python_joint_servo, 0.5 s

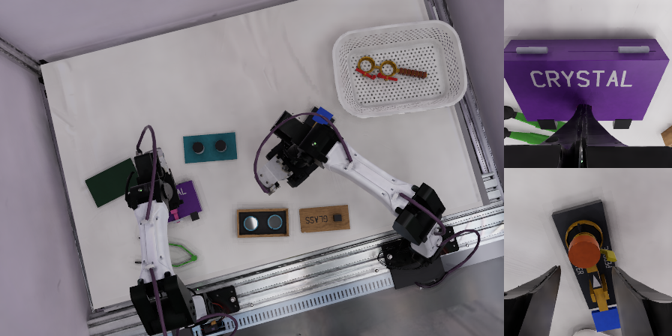R joints 38 118 102 -67 -18 -77, 319 -33 103, -10 31 -95, 90 43 5, 47. L joints 0 100 68 -53 -2 -4, 291 309 54, 9 1 -100, 7 -100 -1, 0. Camera 219 108 1322, 8 -2 -100, -26 -97 0
right.servo_j([0.659, 2.054, 1.786, -1.172, -0.320, -1.352])
right.gripper.move(0.047)
left.servo_j([-0.001, 1.750, 1.185, -0.925, -0.038, -0.065])
left.gripper.move(0.000)

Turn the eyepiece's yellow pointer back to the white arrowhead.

right.servo_j([0.671, 2.112, 1.963, -1.254, -0.229, -0.908])
right.gripper.move(0.037)
